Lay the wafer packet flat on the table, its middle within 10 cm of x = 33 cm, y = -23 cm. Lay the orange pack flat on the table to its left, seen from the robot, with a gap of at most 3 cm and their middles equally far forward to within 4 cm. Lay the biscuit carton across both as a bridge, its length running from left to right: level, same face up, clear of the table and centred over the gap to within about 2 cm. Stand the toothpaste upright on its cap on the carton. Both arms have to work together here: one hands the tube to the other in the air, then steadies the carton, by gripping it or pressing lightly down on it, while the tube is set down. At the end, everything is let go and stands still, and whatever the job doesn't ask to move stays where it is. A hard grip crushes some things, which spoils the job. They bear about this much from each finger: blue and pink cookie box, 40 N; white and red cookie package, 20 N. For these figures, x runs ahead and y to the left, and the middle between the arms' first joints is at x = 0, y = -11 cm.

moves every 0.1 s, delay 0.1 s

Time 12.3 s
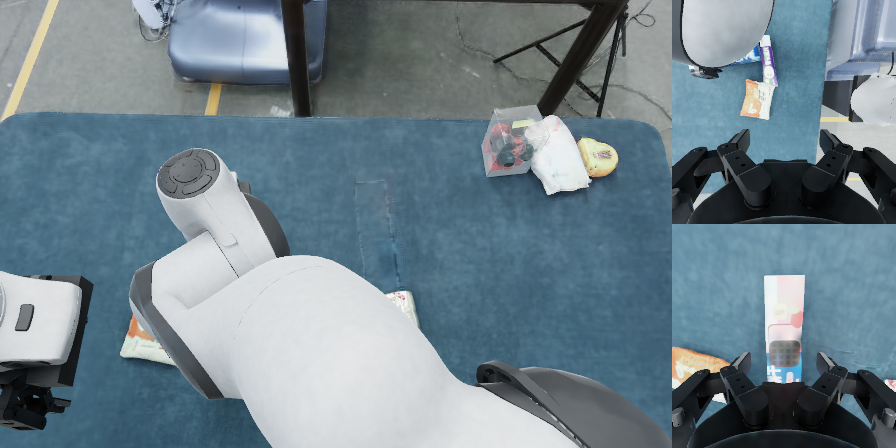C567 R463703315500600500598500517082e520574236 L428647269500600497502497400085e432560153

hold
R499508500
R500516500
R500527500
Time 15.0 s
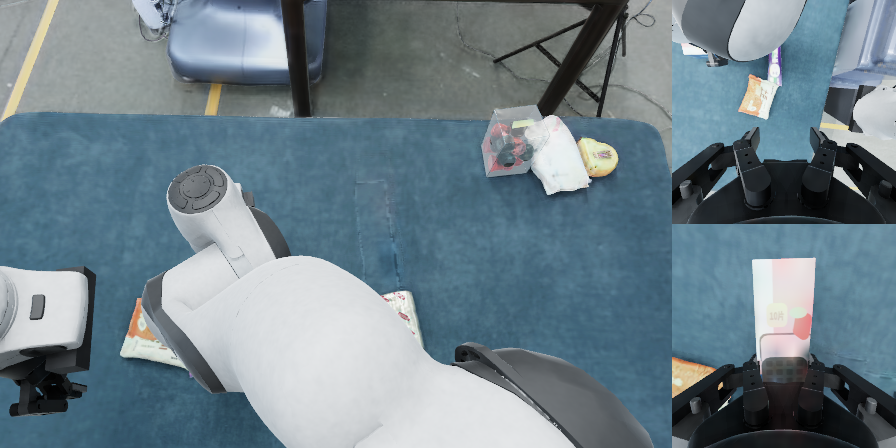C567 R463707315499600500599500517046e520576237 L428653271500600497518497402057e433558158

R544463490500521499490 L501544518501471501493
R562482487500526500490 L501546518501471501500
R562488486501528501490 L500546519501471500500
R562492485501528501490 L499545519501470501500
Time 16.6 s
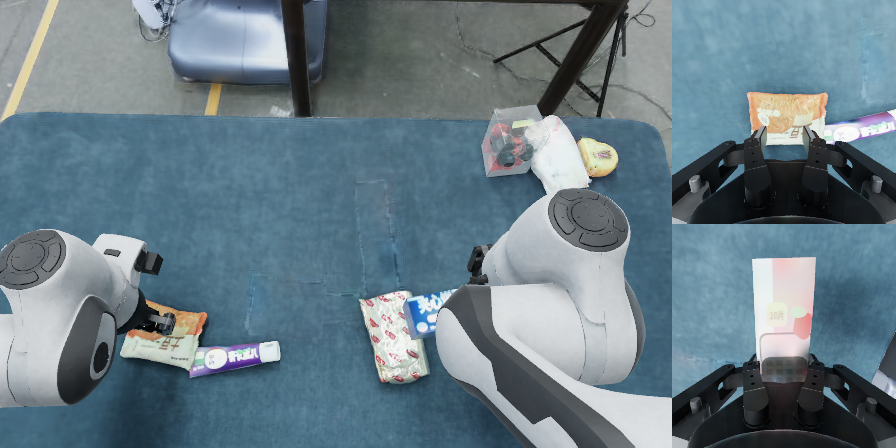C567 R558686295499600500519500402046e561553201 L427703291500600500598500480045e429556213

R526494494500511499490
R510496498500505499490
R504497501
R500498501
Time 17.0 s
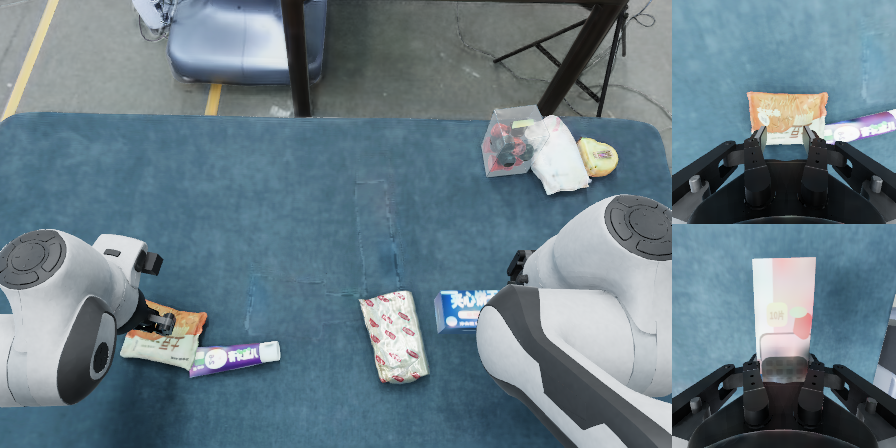C567 R569685292500600500501500400046e564553197 L427703291500600500598500480045e429556213

R501498501
R501498501
R501498501
hold
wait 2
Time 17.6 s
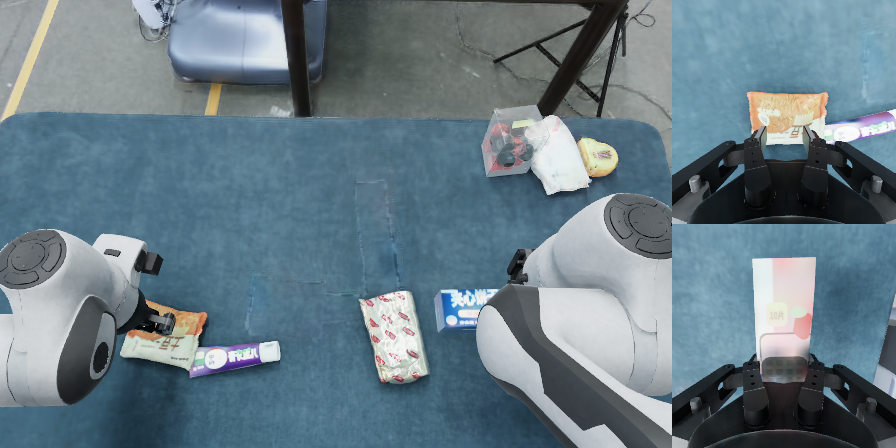C567 R570684293500600500501500400046e564553197 L427703291500600500598500480045e429556213

hold
L501508500
L501518500
L502526501
L502527502
L502516502
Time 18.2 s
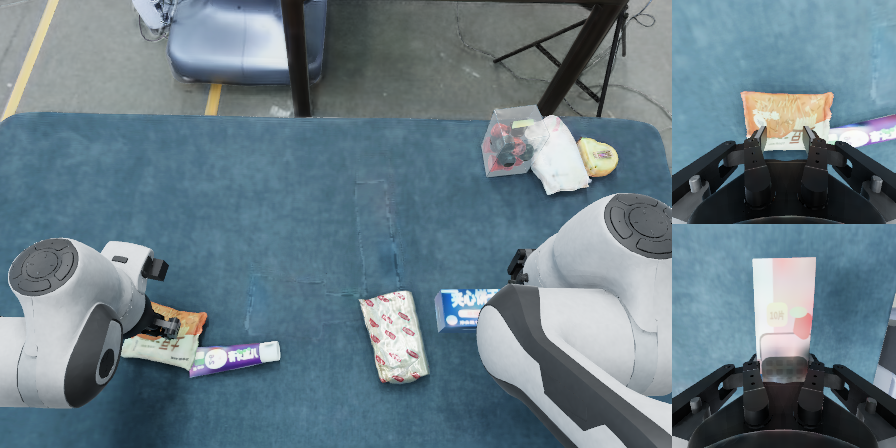C567 R570684293500600500501500400046e564553197 L427710290500600499598500480045e427558219

L501508501
L500503501
L500504501
L501506501
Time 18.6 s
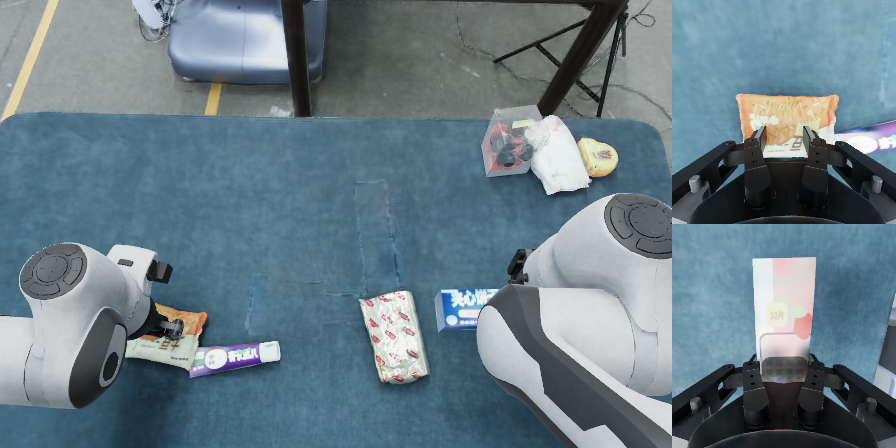C567 R570684293500600500501500400046e564553197 L427714291500600499598500480045e425560223

L501506501
L501506501
L501506500
L501506500
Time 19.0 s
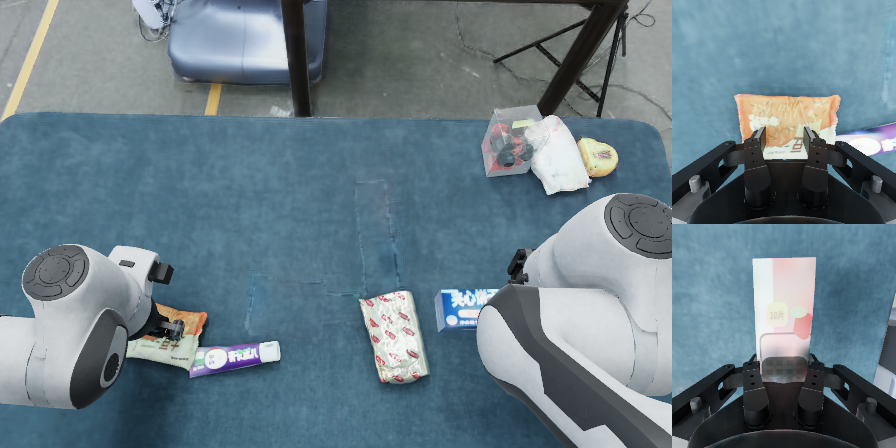C567 R570684293500600500501500400046e564553197 L427715291500600500598500480045e425561225

L501505500
L501504501500502500500
L501504503500505500500
L501505505500510500500
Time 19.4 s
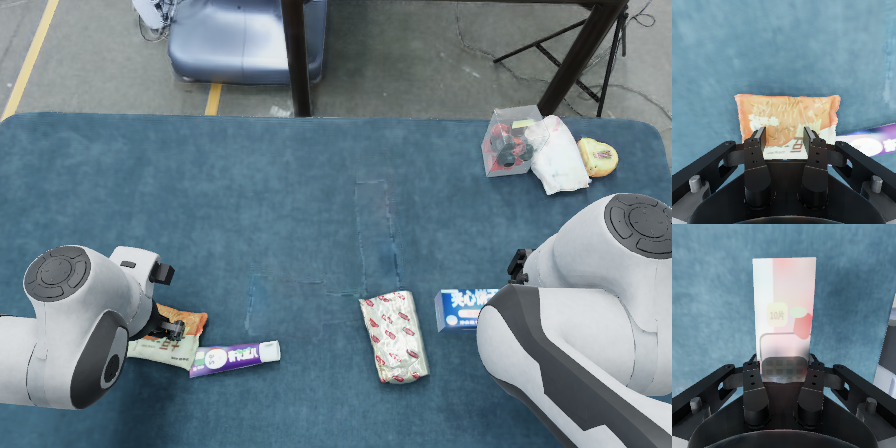C567 R570684293500600500501500400046e564553197 L427715291500600500598500478045e425561225

L500506506500513500500
L500506507499515500500
L500505508499518499500
L501505509499519499500
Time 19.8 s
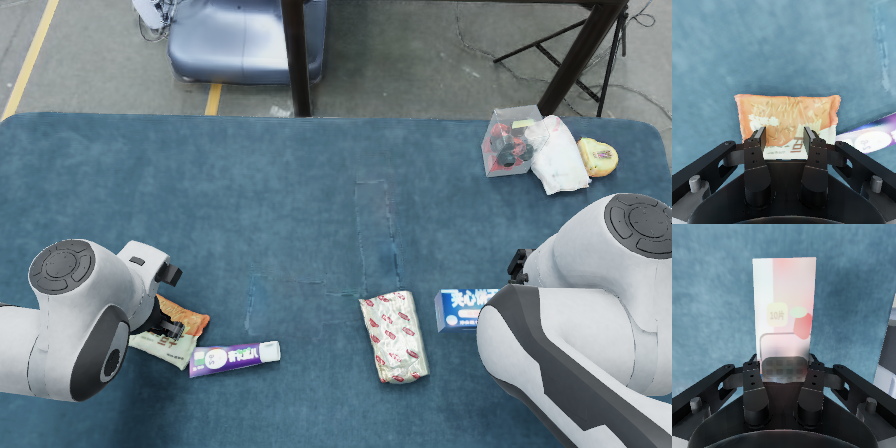C567 R570684293500600500501500400046e564553197 L427716293499600500593501462045e424562227

L502505510500519499500
L505506510500519500500
L506506511499519499500
L508506513499519499500
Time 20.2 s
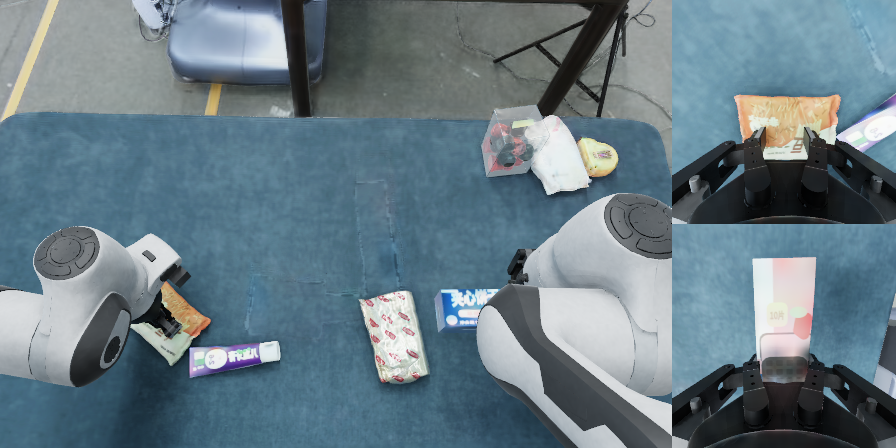C567 R570684293500600500501500400046e564553197 L427716297499600500578501437045e423563229

L510505514499519499500
L515505516500519499500
L518505517499519499500
L522506519499519499500
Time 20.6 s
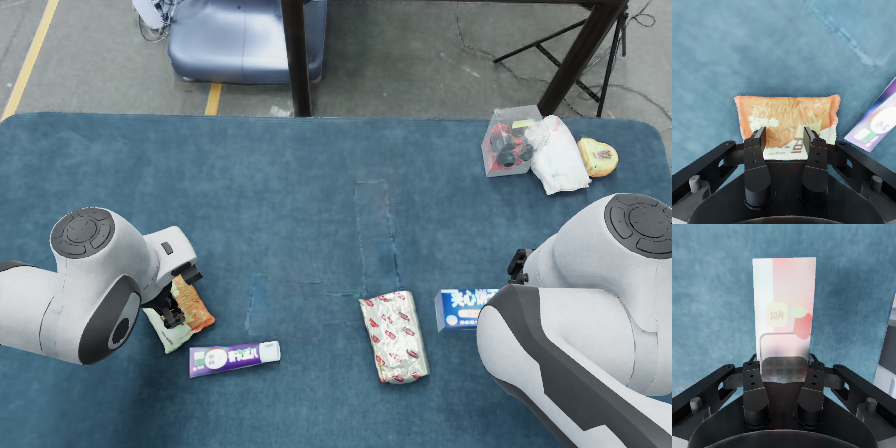C567 R570684293500600500501500400046e564553197 L431716304499600500554501416045e422565232

L526506521499518499500
L532507520500516499500
L534507519499513499500
L525506511499508499500
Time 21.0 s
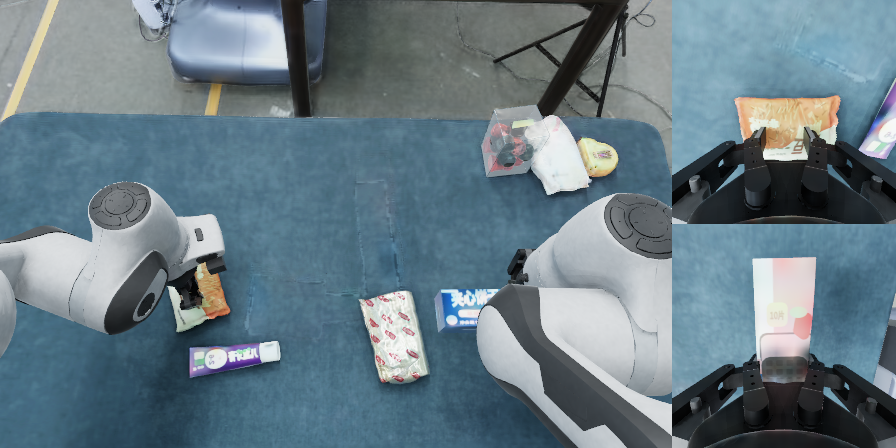C567 R570684293500600500501500400046e564553197 L441716313499600500531501405045e423569237

L525504510499506499500
L529503510500507499500
L528504509499506499500
L529506508499504499500
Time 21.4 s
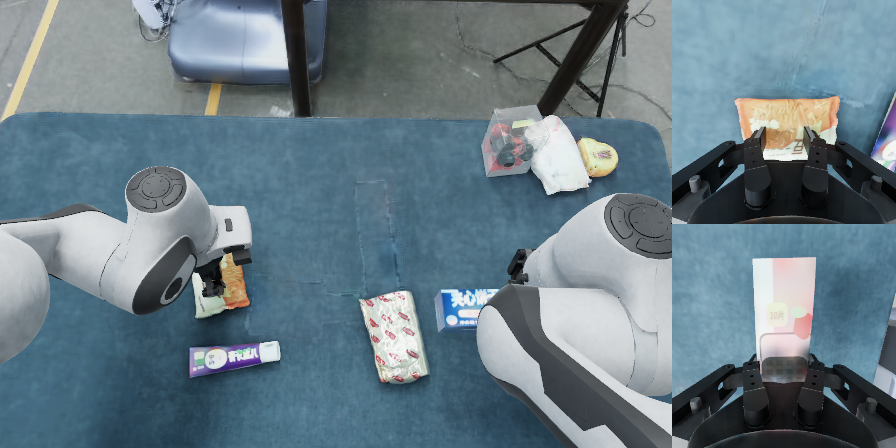C567 R570684293500600500501500400046e564553197 L451716318499600500521500402045e425571241

L529507508500503499500
L527507507500503499500
L531509503
L531508501499502500500
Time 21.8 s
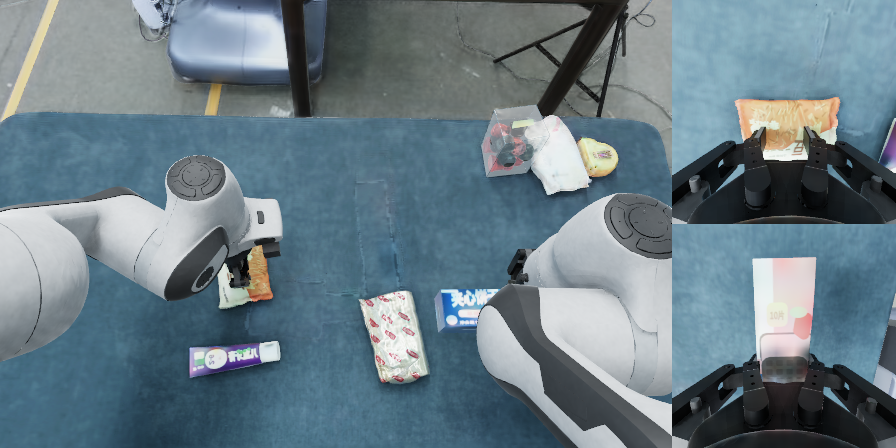C567 R570684293500600500501500400046e564553197 L462716322499600500517501401045e429574244

L529507501
L532506497
L531505495
L527505495
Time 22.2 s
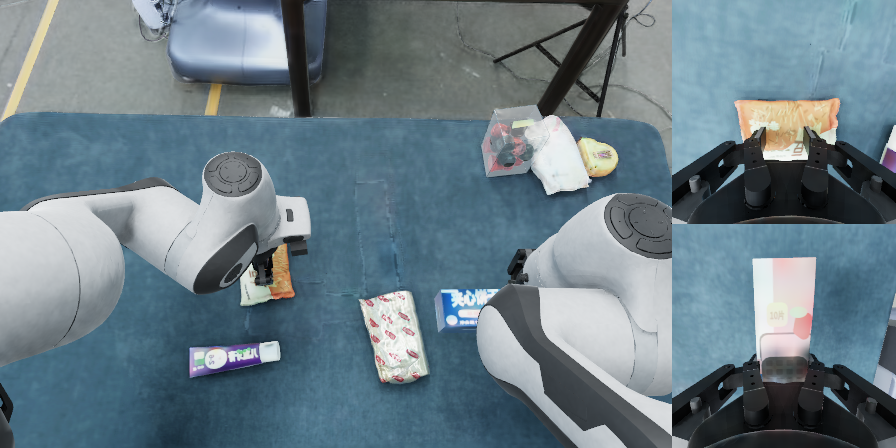C567 R570684293500600500501500400046e564553197 L473716322498600500515501401045e433575246

L530506490499501499500
L529506488
L526507488
L527507483499501499500
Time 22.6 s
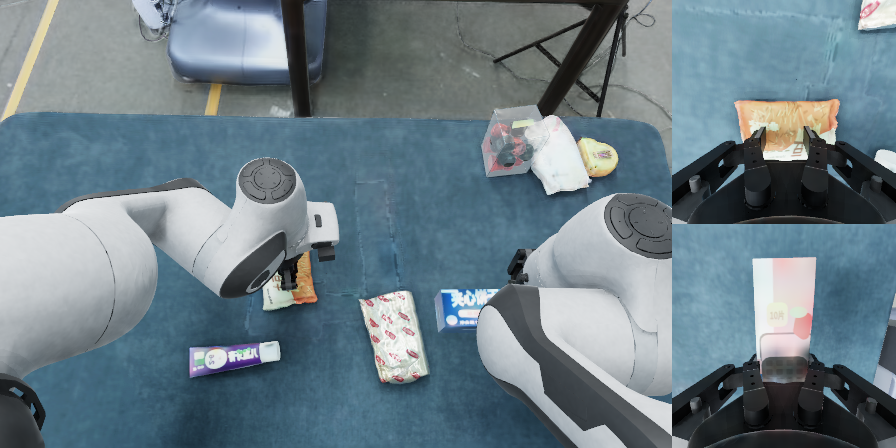C567 R570684293500600500501500400046e564553197 L484716320499600500514501401045e437576246

L525507479499502499500
L521507480
L521508474499502500500
L518507471499503500500
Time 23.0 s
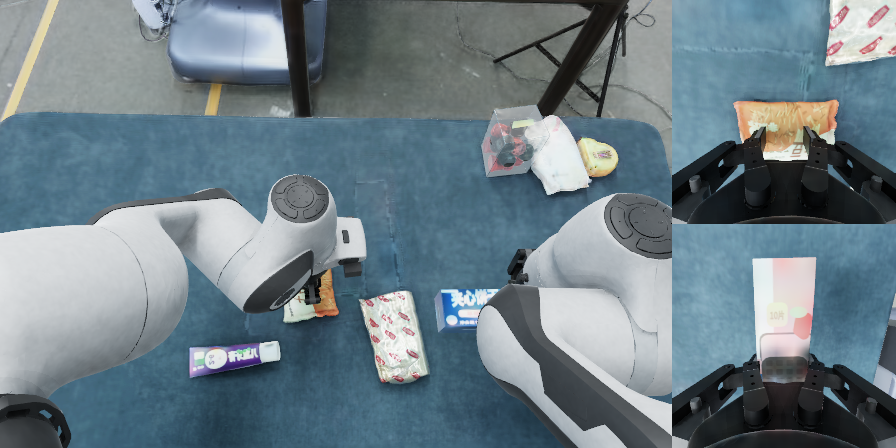C567 R570684293500600500501500400046e564553197 L493716314499600500512500401045e441575245

L515507473
L514507469499503499500
L511507469499504499500
L509506470499503499500
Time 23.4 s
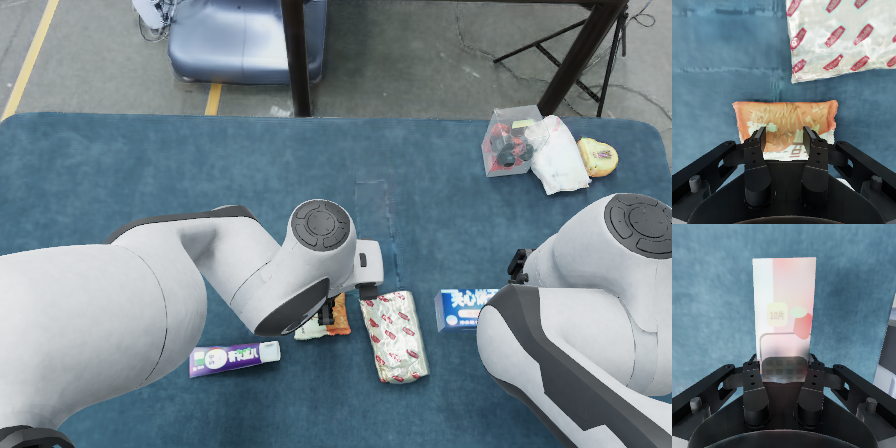C567 R570684293500600500501500400046e564553197 L498716306499600501508501400045e444574242

L507506472499503500500
L505507477499503500500
L504506478499503500500
L504506479
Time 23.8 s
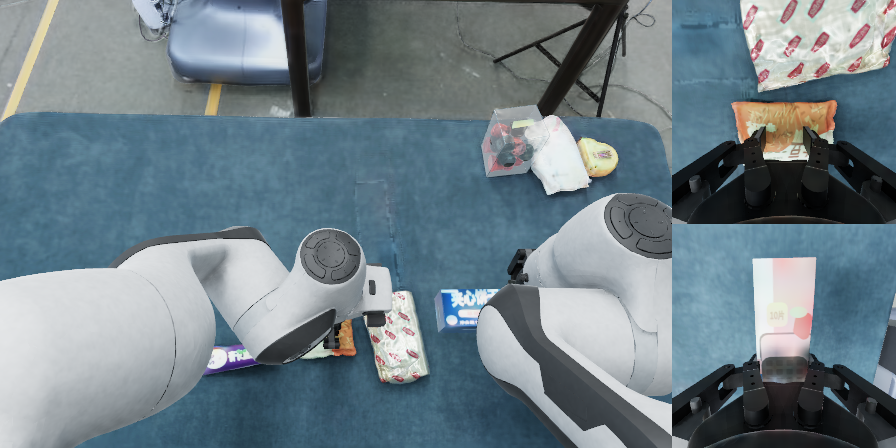C567 R570684293500600500501500400046e564553197 L502716296499600501503501400045e445571239

L503505483498501500500
L501505488
L501505490499501499500
L501505489
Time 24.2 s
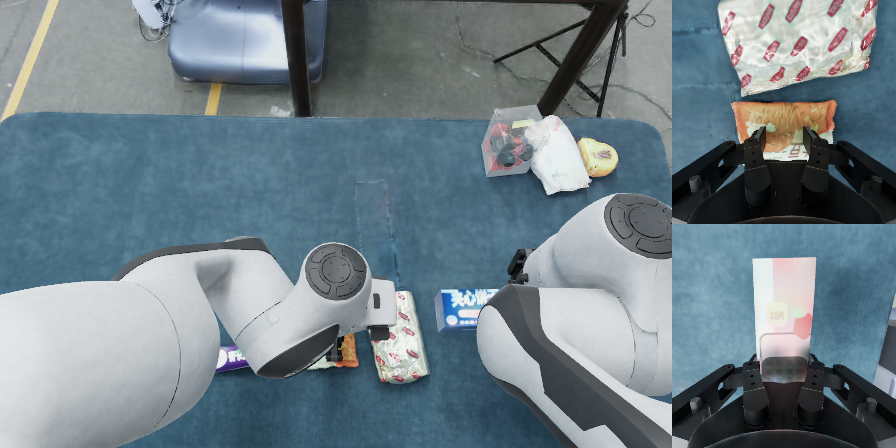C567 R570684293500600500501500400046e564553197 L503716292499600501501501400045e446570237

L502506486499502499500
L502506486
L502507486
L501506489
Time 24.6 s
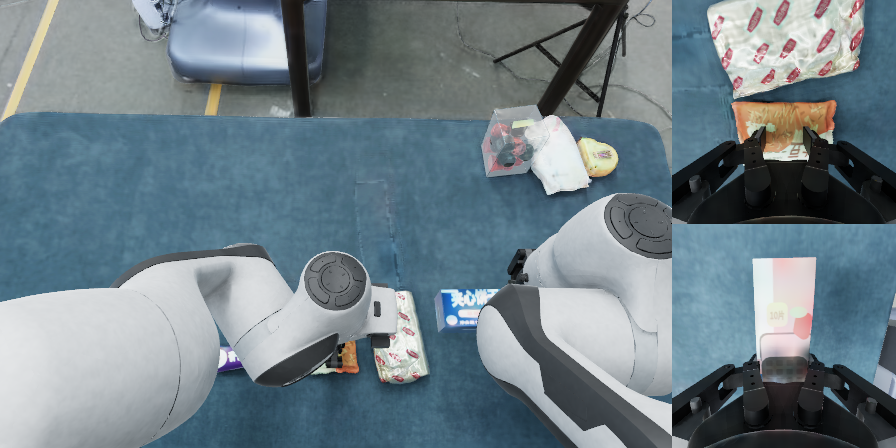C567 R570684293500600500501500400046e564553197 L503716290500600501499501400045e446569236

L501506492
L501505494
L501505494
L500500500500500500500
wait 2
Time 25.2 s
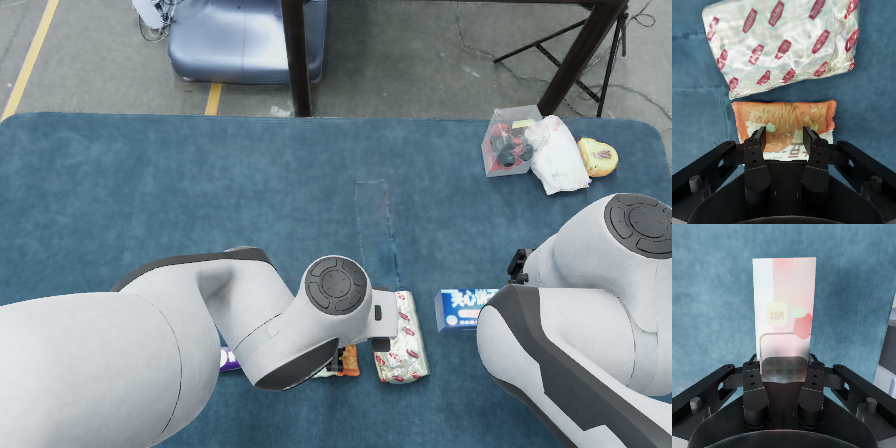C567 R570684293500600500501500400046e564553197 L503716289500600501499501400045e446569236

L500502499
L500502499
L500502499
L500502499
L500502499
L500502499
L500502499
L500502499
L500502499
R492502500 L500493499499498499500
R484504499 L500485499499496498500
R467509498 L495467499499490496500
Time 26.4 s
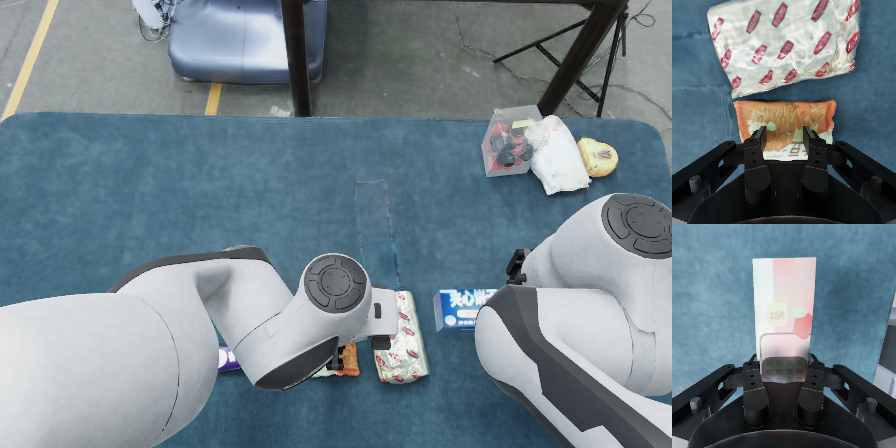C567 R568684292500600500501500400046e563553197 L503714289500600501502501400045e446567234

R457512498 L491455498498486495500
R446516498 L472454498494481493500
R443517499 L459461498492476491500
R441517498 L449469500491475489500
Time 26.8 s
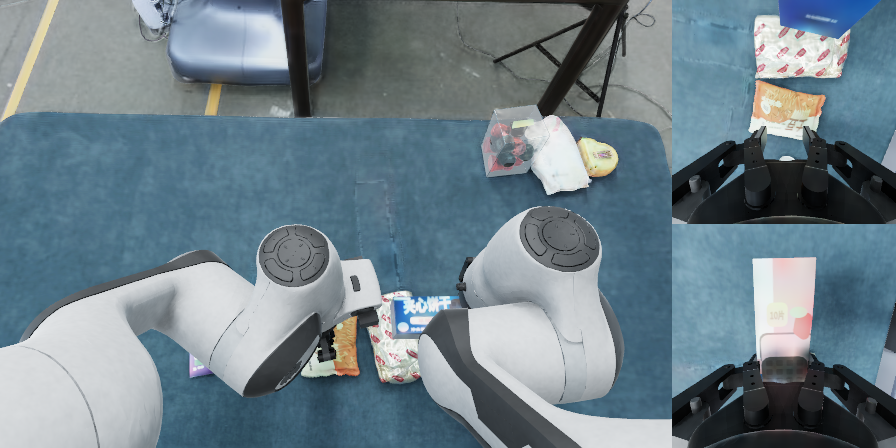C567 R549689291501600500501500400046e559553201 L496698290508600497527495404045e441559220

R442516498 L451471500491475490500
R443517498500501501490 L454470500490476490500
R443520499 L452471502491476491500
R459530500 L450472501491475490500
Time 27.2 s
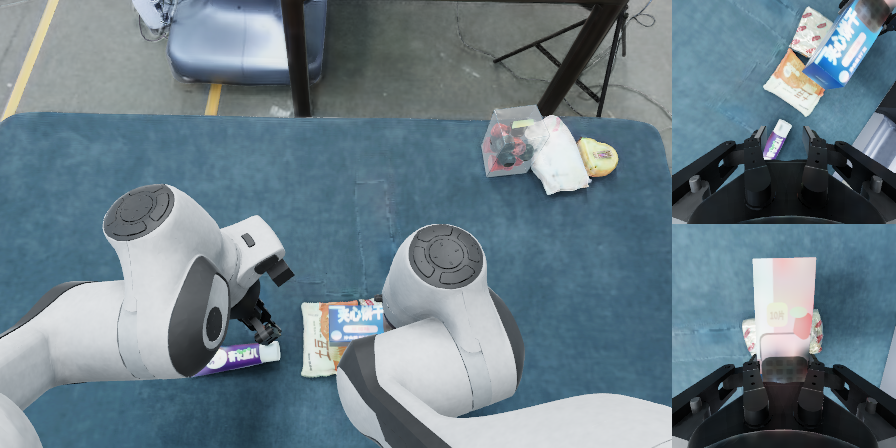C567 R525696289500600500500500400046e552554209 L474685290524597490559477423045e438554204

R474538501 L451472501491475491500
R493531502 L452471502491475491500
R497518502 L451471503491475491500
R499507501 L452471503491475490500
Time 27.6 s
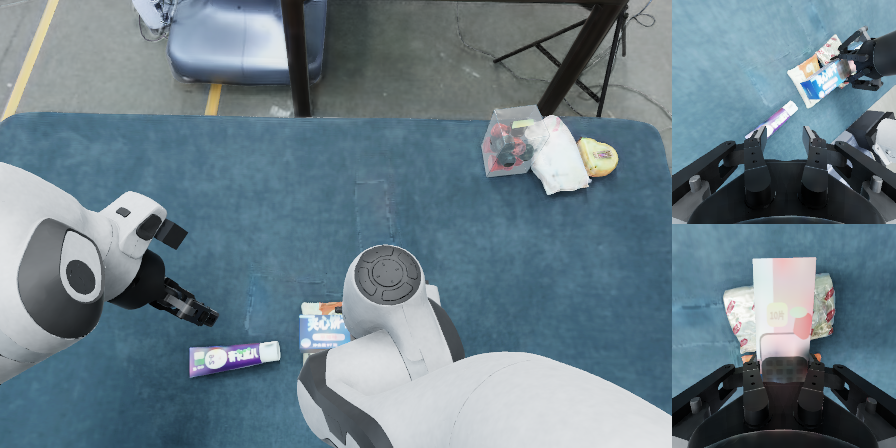C567 R516708288500600500500500400046e543558220 L452674291540591490579460454045e436553196

R500508501 L451472503491475491500
R500507500 L458475503493478492500
R500503501 L464478503494481493500
L477484502495486495500
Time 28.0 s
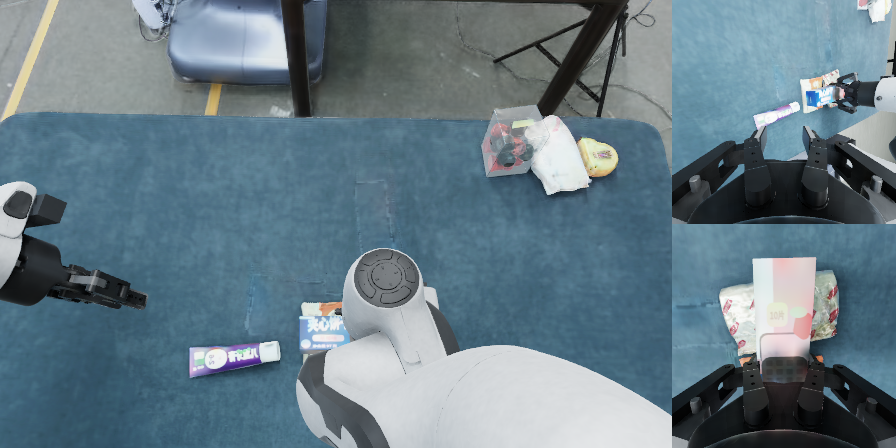C567 R516711288500600500500500400046e541559222 L434664291552585496584448486045e434552194

L484488502497491496500
L495495502499496498500
hold
L502500501
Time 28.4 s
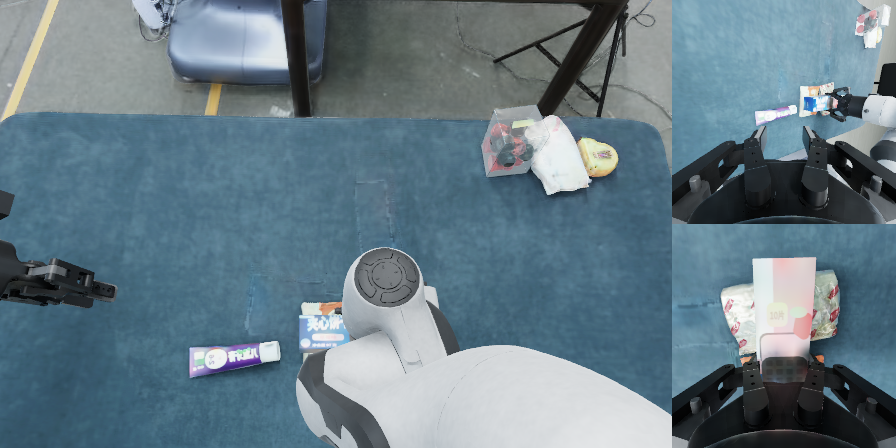C567 R516710289500600500500500400046e541559222 L426659292557582500582443501045e432552193

hold
hold
hold
R500500500500500500534
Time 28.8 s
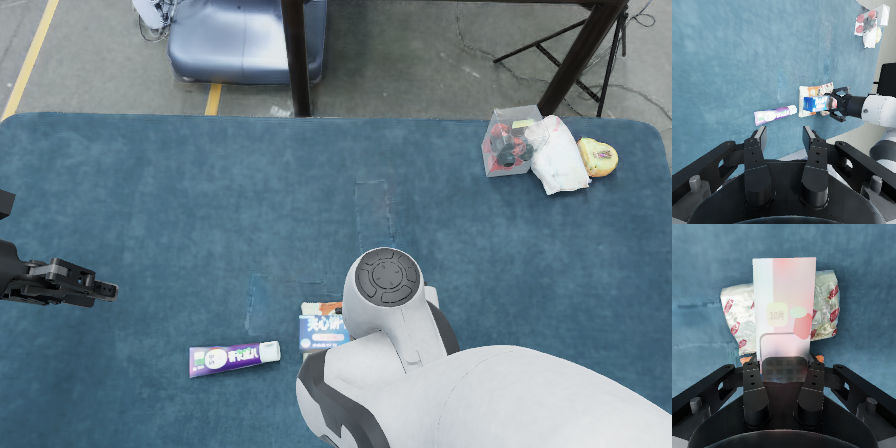C567 R516710289500600500500500400046e541559222 L426659292558582500582442501045e432552193

R500500500500500500534
R500500500500500500534
R500500500500500500527
R500499500500500500519
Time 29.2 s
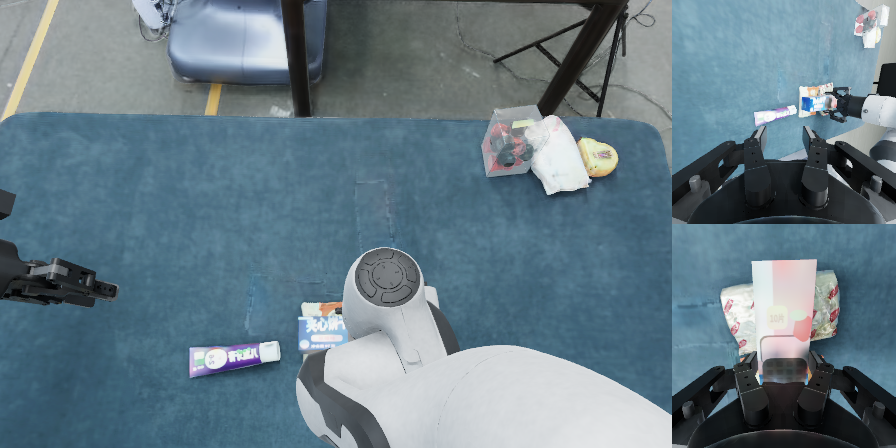C567 R516710289500600500500500400066e541559222 L427659292558582500582442501045e433552193

R500499500500500500510
R500490500
R500482500
R495466499500499500500
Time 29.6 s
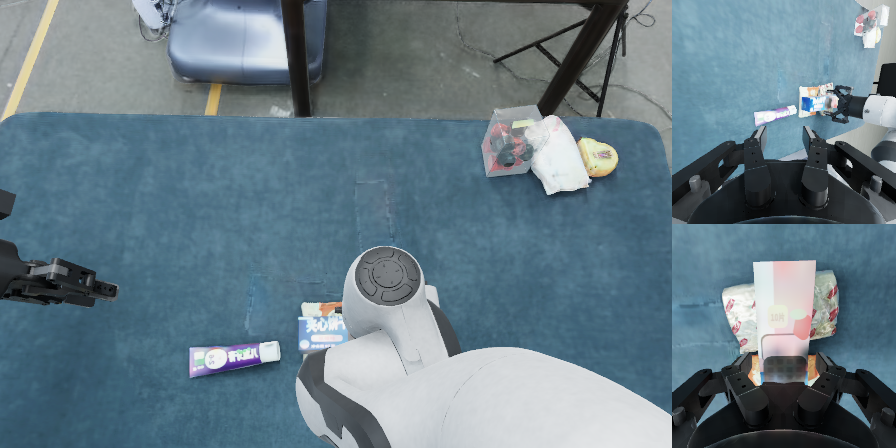C567 R516710289500600500500500400080e542559222 L427659292558582500582442501045e433552193

R490457497
R467469494500498500490
R448486492499496499490
R435506491499496499493
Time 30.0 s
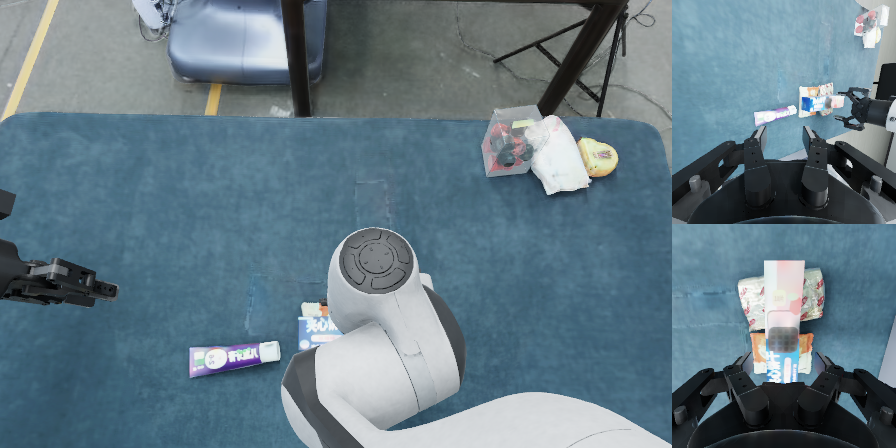C567 R507694287499600500503500400073e547554210 L427659292558582500582442501045e433552193

R437510494500497500500
R441509496500497500500
R440509494500497500500
R443510494500498499500
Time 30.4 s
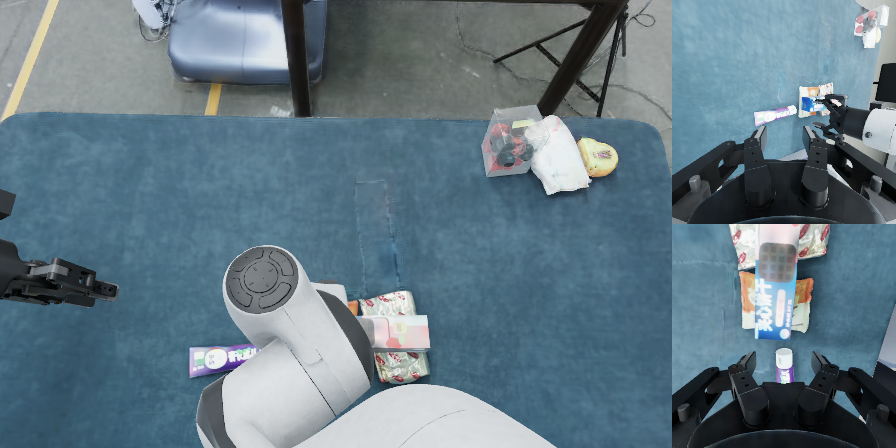C567 R481697283499600500509500400070e537558215 L427659292558582500582442501045e433552193

R450511496500498499500
R473516499
R489520501500499500500
R502514502
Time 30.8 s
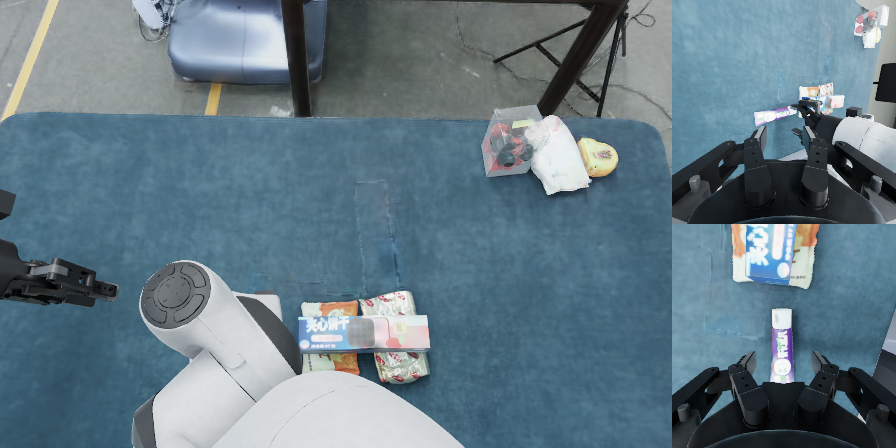C567 R464702281500600499512499401070e528562221 L427659292558582500582442501045e433552193

R500504502
R499498501
hold
hold
